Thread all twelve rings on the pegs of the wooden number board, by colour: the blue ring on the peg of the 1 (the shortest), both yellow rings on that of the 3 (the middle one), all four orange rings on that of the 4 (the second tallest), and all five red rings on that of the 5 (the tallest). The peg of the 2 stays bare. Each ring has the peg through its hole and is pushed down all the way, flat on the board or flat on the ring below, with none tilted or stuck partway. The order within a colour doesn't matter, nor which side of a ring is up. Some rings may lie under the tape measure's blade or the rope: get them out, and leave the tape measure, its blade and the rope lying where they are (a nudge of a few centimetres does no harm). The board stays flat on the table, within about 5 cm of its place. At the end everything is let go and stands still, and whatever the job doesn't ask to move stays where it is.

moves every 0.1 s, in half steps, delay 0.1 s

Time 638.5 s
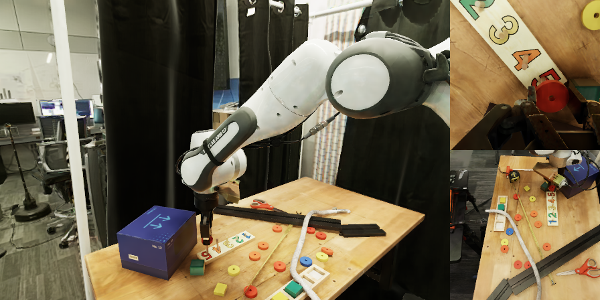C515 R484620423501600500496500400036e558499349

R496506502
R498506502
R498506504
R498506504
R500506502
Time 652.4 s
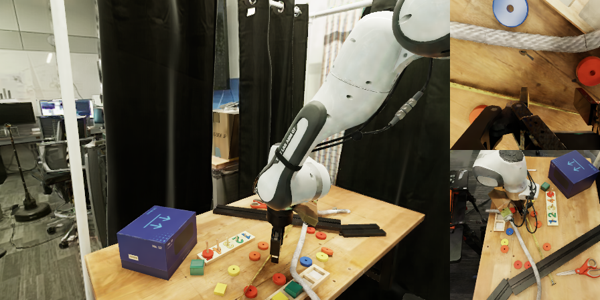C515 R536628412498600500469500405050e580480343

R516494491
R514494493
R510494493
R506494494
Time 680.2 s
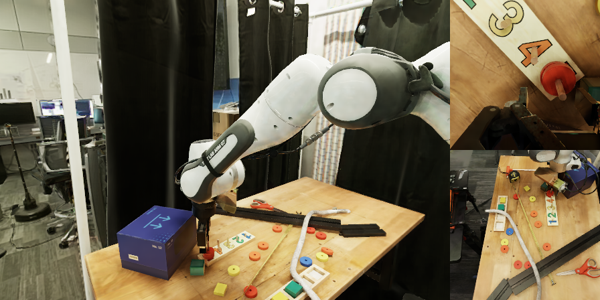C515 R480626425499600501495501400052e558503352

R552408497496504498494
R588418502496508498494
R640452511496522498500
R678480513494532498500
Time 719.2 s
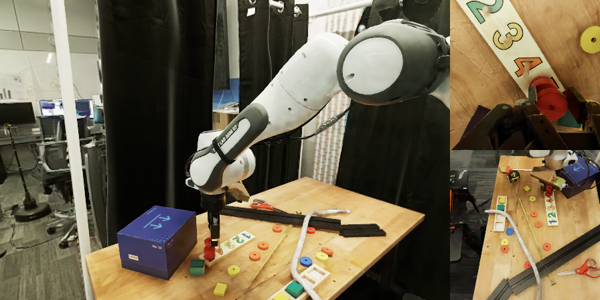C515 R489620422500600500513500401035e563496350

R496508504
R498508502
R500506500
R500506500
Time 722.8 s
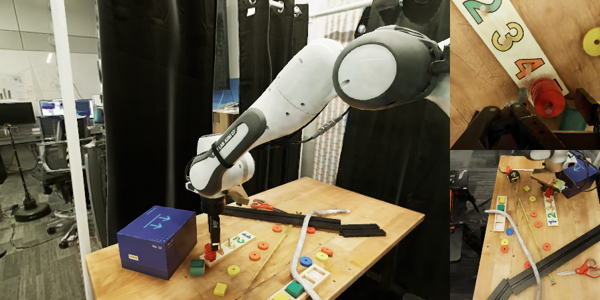C515 R489623421501600499513499401052e562497351

R490480507
R503456510502502502460
R519434513502502502460
R569438525500504500460
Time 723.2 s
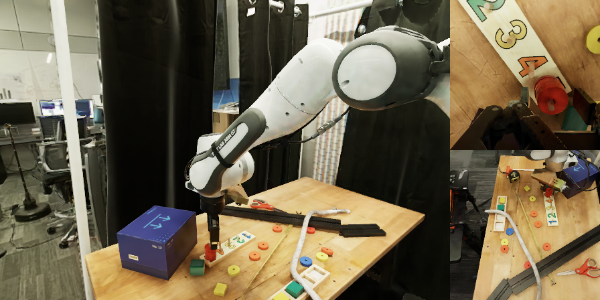C515 R488622423500600500513500401044e562497351

R616450536498508500461
R660470542496514498471
R682484545496518500481
R684490543498524502491
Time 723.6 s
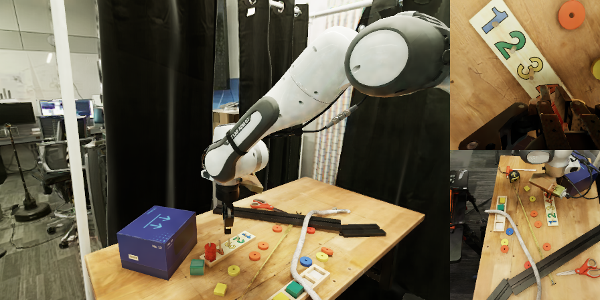C515 R503617431501600501508501400005e569492351

R678492541498526504500
R670492539500530504500
R666492538500532504500
R664492540500532504500
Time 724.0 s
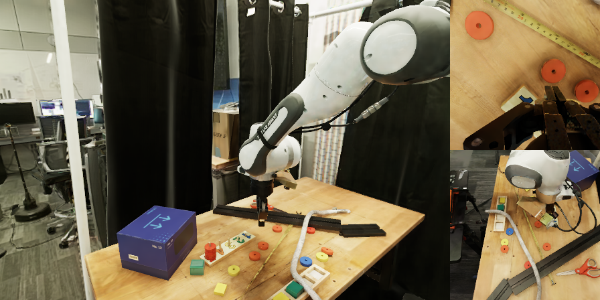C515 R532618441502600500493500400000e578488354

R662492542500534506500
R660494546500532506500
R658496548500530506500
R634506541502526506500
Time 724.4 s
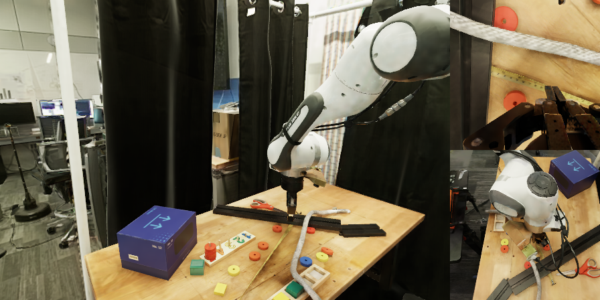C515 R559619450502600499476500403000e585487357

R608518535502522504500
R565528523502516504500
R529536513500512504500
R504534508500506504500
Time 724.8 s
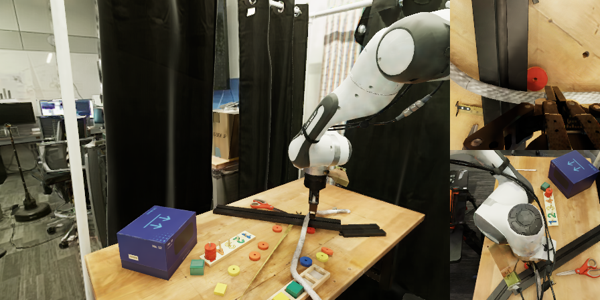C515 R578621455501600499465500406000e591487360

R492528508
R490516509
R487506511
R487500511
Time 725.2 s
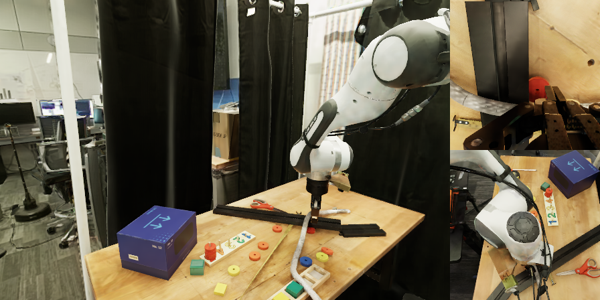C515 R580625455501600499463499407000e590489362

R485498511
R487500511
R488500509
R490500509
R492502506
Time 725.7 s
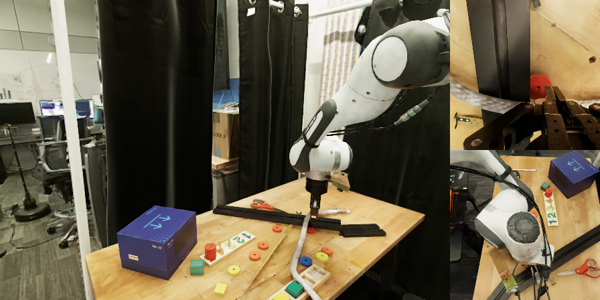C515 R579624456500600499463499407000e590489362

R494502504
hold
hold
hold
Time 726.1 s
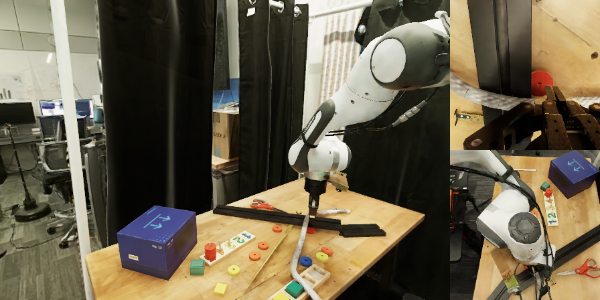C515 R578625456500600499463499407000e590490362

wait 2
R504512500
R506524502
R506536502
R504544502
R504540502
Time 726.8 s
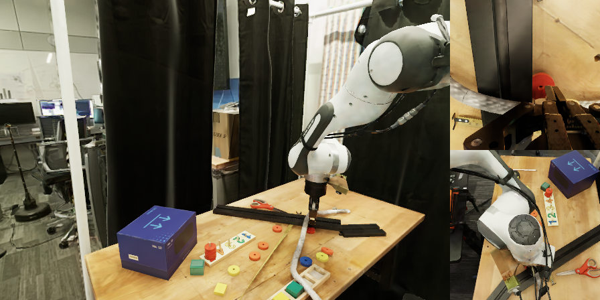C515 R578628456500600500463499407000e589491363

R502534504
R502524504
R502518504
R502510504
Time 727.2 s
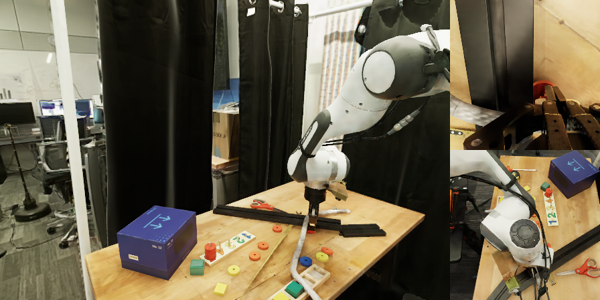C515 R578633456500600499463500407000e589494366

R502510502
R502510502
R502510502
R502510494
R505510486
R505510474
R508508462
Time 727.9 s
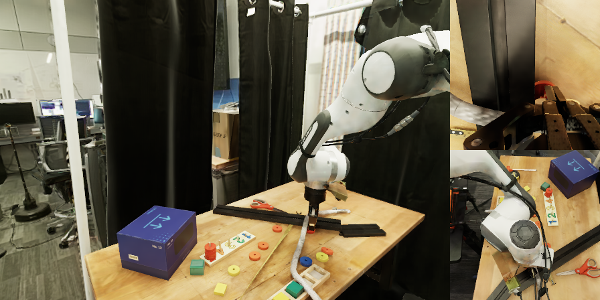C515 R578633456500600500463500407000e589494366

R509508450
R511508436
R512508426
R512510419
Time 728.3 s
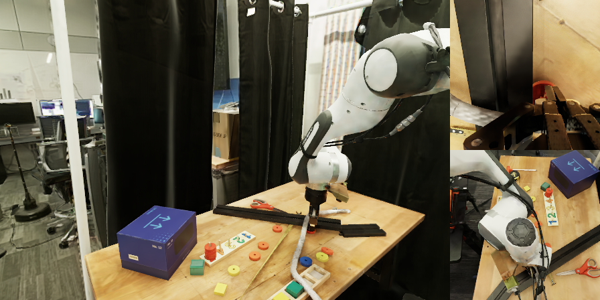C515 R578633455499600502463502407000e589492365

R512510419
R510510422
R507510432494500498500
R507510442494500498500
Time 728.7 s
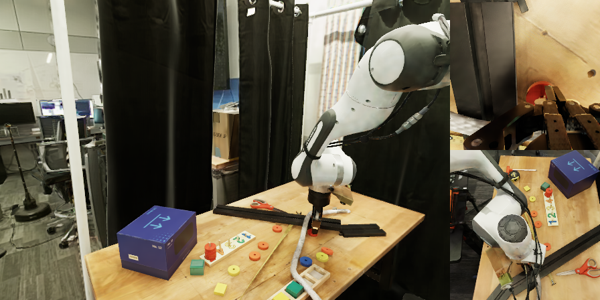C515 R579633451499600502463502407000e590490363

R504508456494500498500
R504506468494500498500
R503498472494500498500
R503492474494500498500
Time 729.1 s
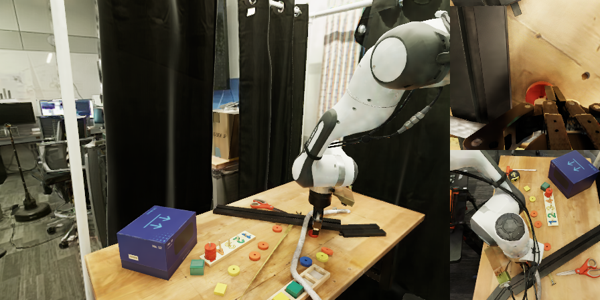C515 R579633449499600503463502407000e590490362

R501488478494500498540
R497484482494500498540
R495484486494500498540
R494482492494500498538
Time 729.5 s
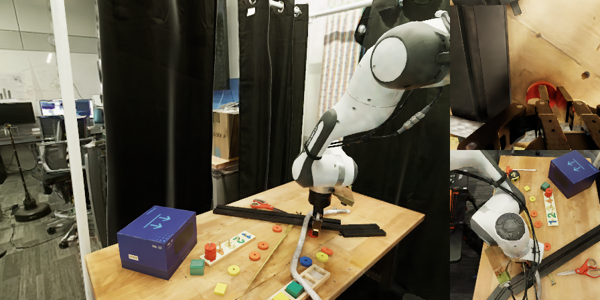C515 R579633449499600502463502407017e590490362

R496482492494502498529
R498484492494502498520
R502486490494502498510
R503488488494502498500
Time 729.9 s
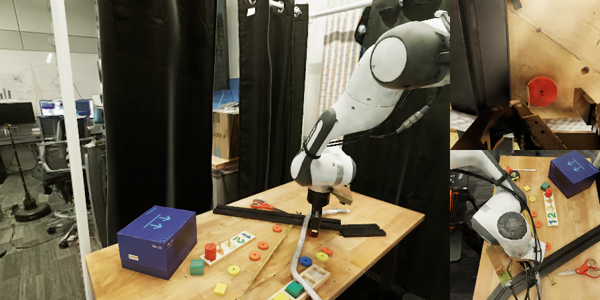C515 R578632450499600502464502407051e590490362

R503488488494502498500
R505488488
R504488490
R504488492
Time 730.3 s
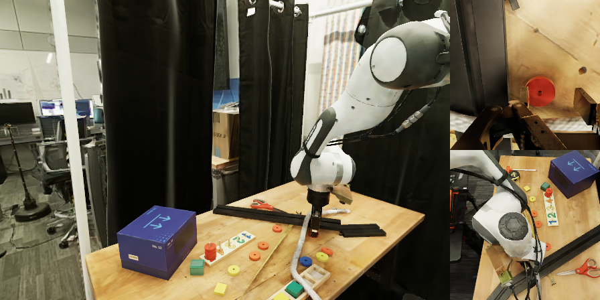C515 R578632449499600500464500407050e590490362

R502490494
R502492494
R502496496
R502498496
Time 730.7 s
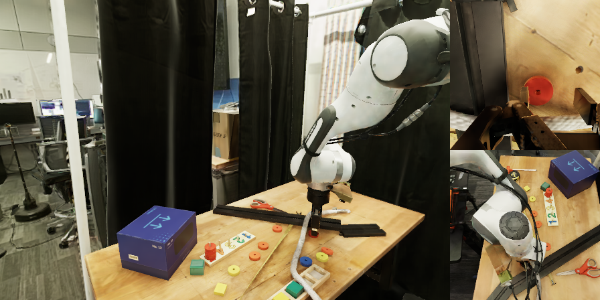C515 R578630449500600500463499407050e589489361

R502500496
R502502496
R502502496
hold
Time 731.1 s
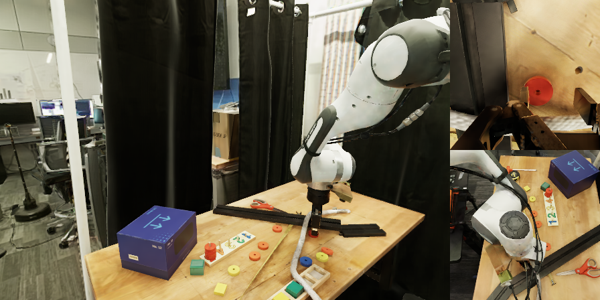C515 R578631449500600499463499407050e589489361

hold
hold
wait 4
R502500504502524500500
R502500508502548500500
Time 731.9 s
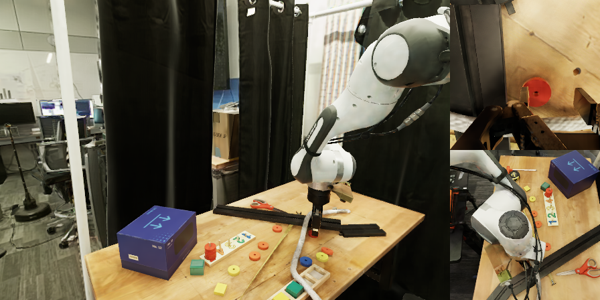C515 R578631448500600499462499407050e589489361

R501500512502578500500
R499502514502598502500
R495506514502586502500
R493512512500566502500
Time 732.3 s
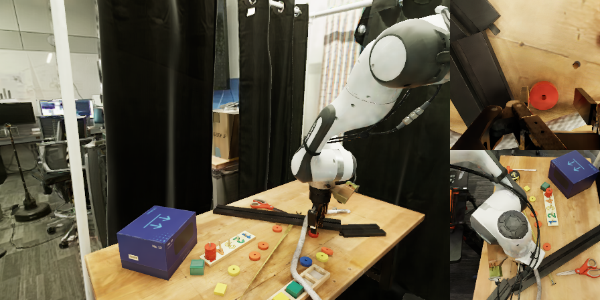C515 R580629449501600500427501431050e588489360

R494524510500540502500
R494532508500524502500
R494538510500512502500
R493542512500508502500
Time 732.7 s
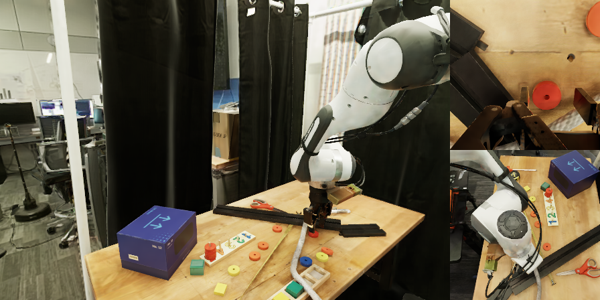C515 R580630449501600500418500443050e586489360

R493538514
R491536518
R489528519
R489524519
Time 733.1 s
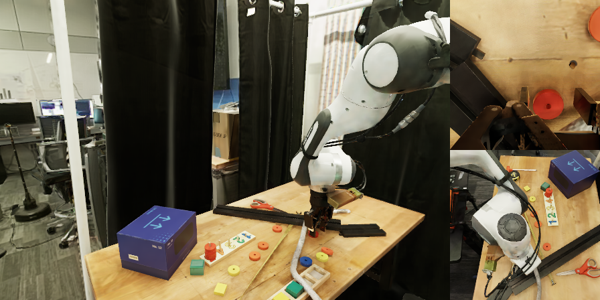C515 R580633448501600499417500444050e586490361

R487520521
R487518519
R487518519
R487518519
R489518517502500502478
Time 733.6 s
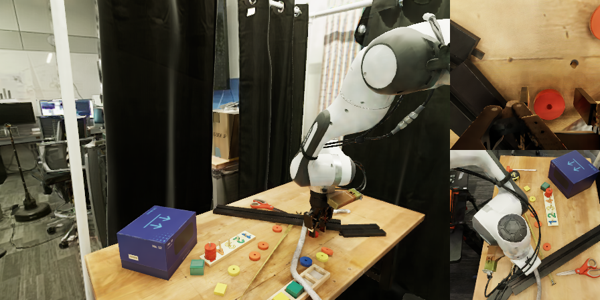C515 R580633449501600499416500445050e585491361

R491514514502498500478
R496510508500498500481
R498506504500498500491
R502506498500498500493
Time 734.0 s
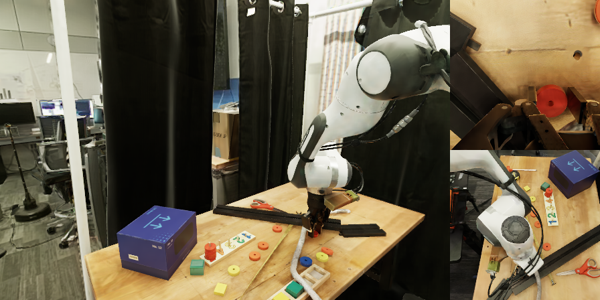C515 R579635451500600500416500446035e584493363

R502506496500498500493
R502506494500498500493
R502506494
R502506494
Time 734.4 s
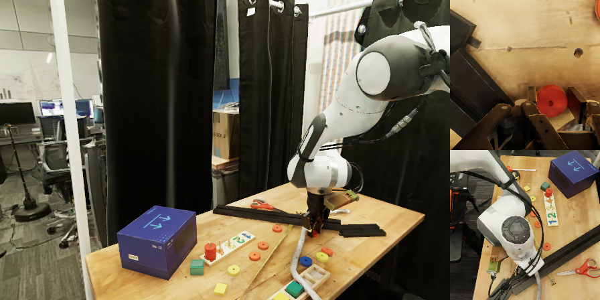C515 R579635451500600500416500445035e584493363

R502506494
R502506494
R502506494
R502490494
R504474492
R501440490
R499404488498496500490
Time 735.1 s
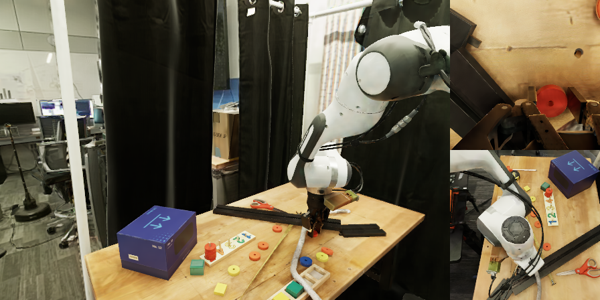C515 R579635451500600501416500445035e584493363

R461392472498488500490
R426392454496480500490
R381414432496468498490
R354436417496460496490
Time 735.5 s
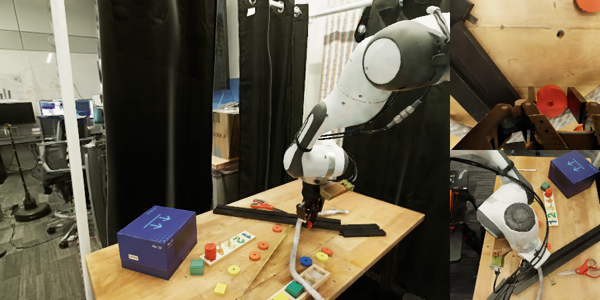C515 R568623451498600502422500437035e583488357

R338454410496452496490
R336464410496448496490
R342464414496442496490
R348462422496438496490
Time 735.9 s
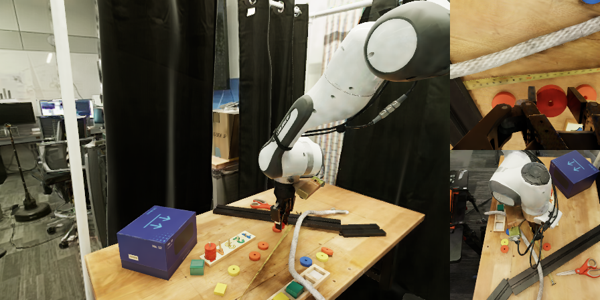C515 R543621441498600502438500421035e578486351

R349458430496434494490
R349458438498434494490
R349460444498436494490
R346468448498440494490
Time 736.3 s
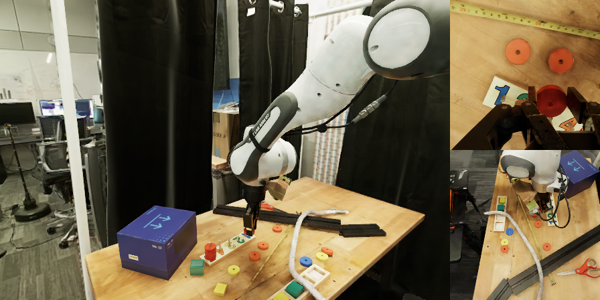C515 R516617429497600500467499406035e572486347

R366482459500448492490
R383492470500454492490
R425504484501464490490
R454512498500474492490
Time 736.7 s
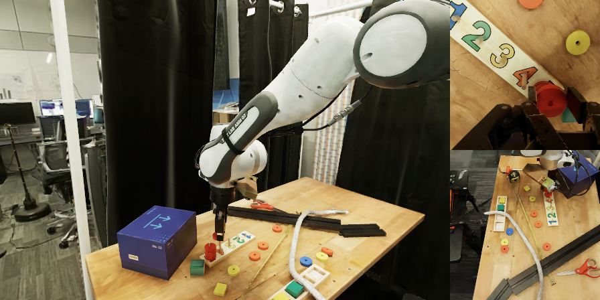C515 R492615420496600499493499400035e566490346

R486510509502484492490
R503506514502492492490
R511500513502494492490
R513496511502496492490
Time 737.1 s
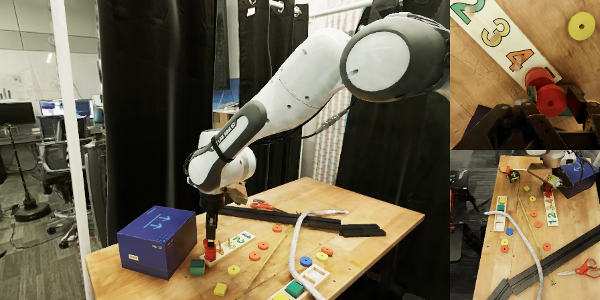C515 R487619419497600499500499400035e562494347

R513490511502496494490
R513488511502498494490
R514488509502498494490
R514488509502498494490
R514488509502498494490
R514488509502498494490
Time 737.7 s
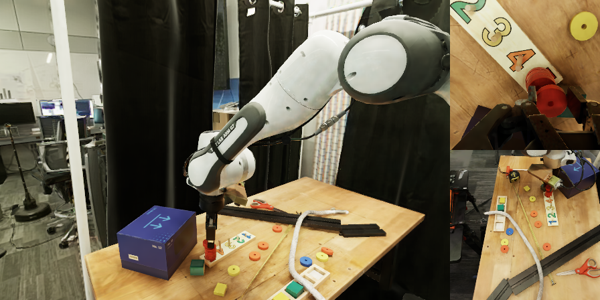C515 R487620419497600499501499400035e562495348

R514488509500498494490
R512490505
R508492502
R504494500
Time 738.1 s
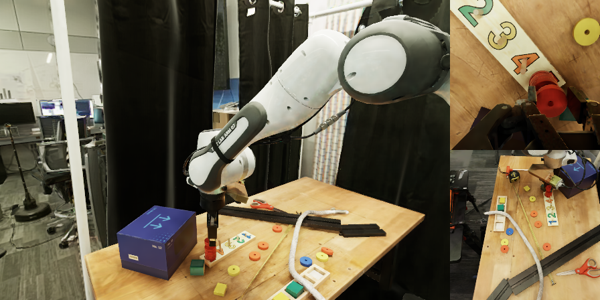C515 R488619421500600500503500400035e562495348

R502496496
R500498496
R500498496
R500498496
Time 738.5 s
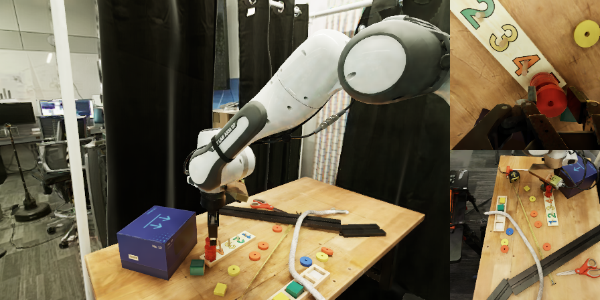C515 R489619421500600500503500400035e562495348

R500498496
R500498496
R500498496
hold
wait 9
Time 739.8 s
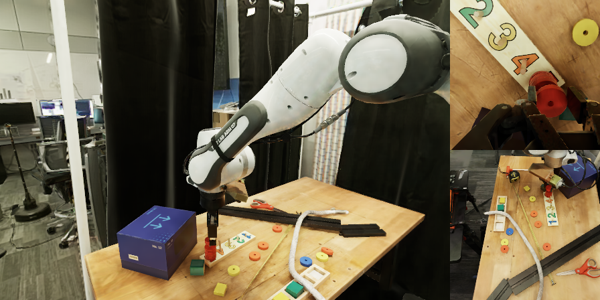C515 R488619420500600499502499400035e562494348

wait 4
R502502502
R502502504
R502504502
R500504502
R500506502
R500506504
R498506504
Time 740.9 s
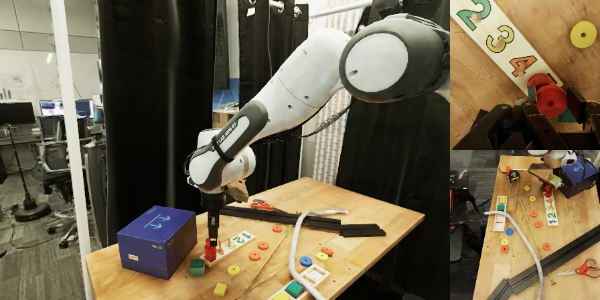C515 R489619420501600499502499400035e562494348

R496506504
R496506506
R498506508
R496508508
R494508506
R494508508
R496510510
R494510510
R492510508
R494510510
R493512512
R493512512
R491512512
R491512512
R491512512
R491512512
R491512512
R491512512
R489512511
R489508511
R492506508
R494506506
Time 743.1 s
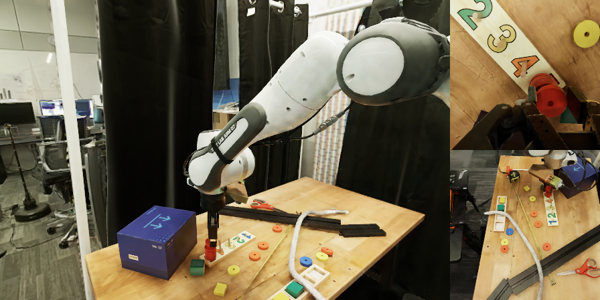C515 R488620421500600499502499400035e562495349

R496506504
R498506504
R498506502
R498504500
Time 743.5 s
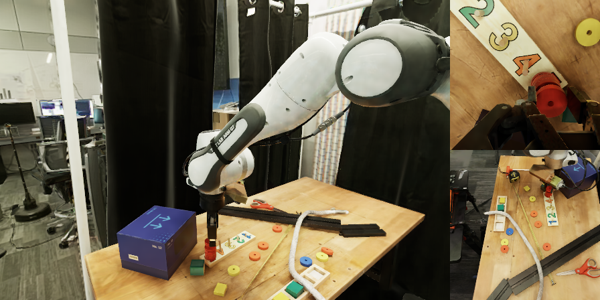C515 R488620421500600499502499400035e562496349

hold
R498494500
R498492500
R500492500
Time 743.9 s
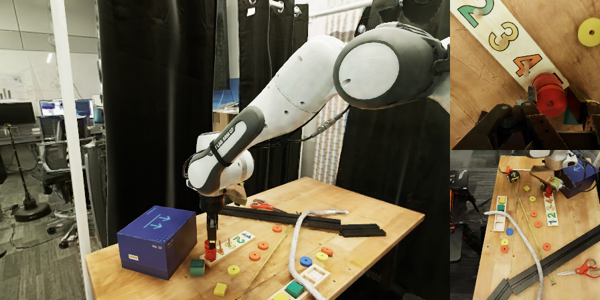C515 R488621421500600500502500400035e561496349

R502494498
R502494498
R502496496
R502496496
R502496496
R504496496
R504496496
R504496496
R504498496
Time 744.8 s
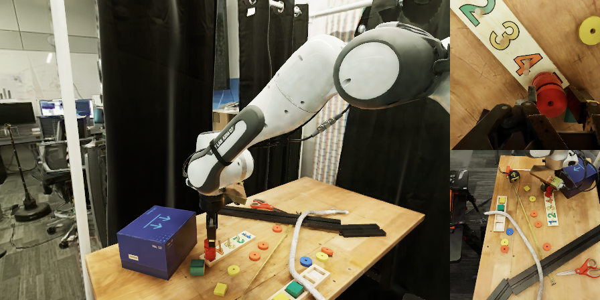C515 R487621422500600500502500400035e561496349

R504498496
R504500496
R504500496
R502504498
R498506502
R496508504
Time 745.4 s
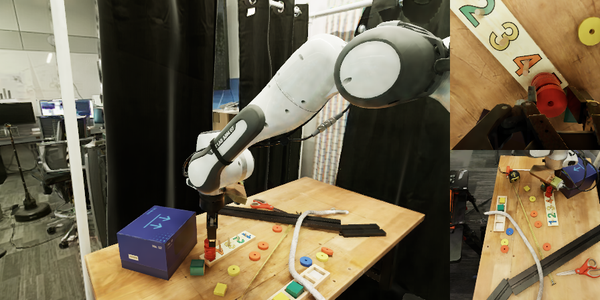C515 R488621421500600500502500400035e561496349

R494510506
R494510504
R496510504
R496510504500500500517
R496510506500500500517
R496508506500500500517
R496508506500500500508
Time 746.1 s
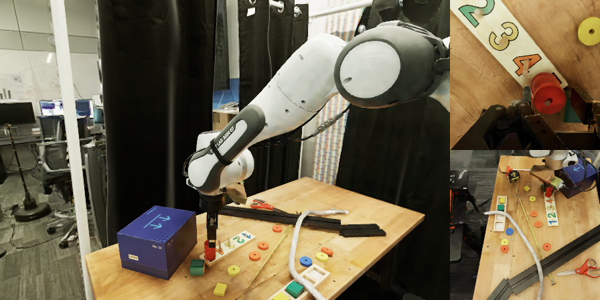C515 R488621421500600500502500400048e561496349

R496494502
R498478500
R519464481
R540452460
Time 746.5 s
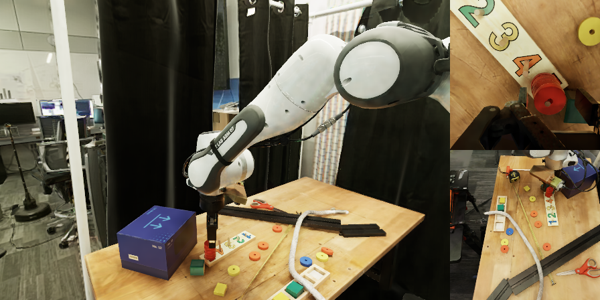C515 R488621422500600500502500400052e562495349

R576470430
R605490403
R595526413
R576552428
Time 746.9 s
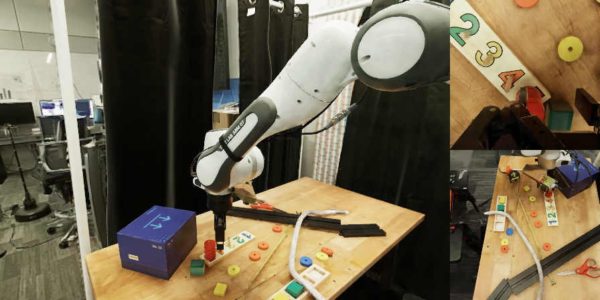C515 R496619415501600499502498400052e566490346

R544552454
R523546475
R506528490
R498518500
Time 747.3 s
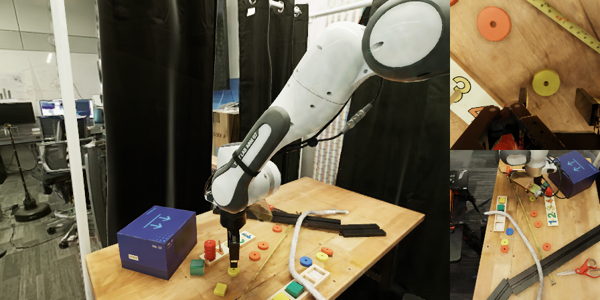C515 R504627407501600498502498400052e567487344

R496510502
R496506504
R496502504
R496502504
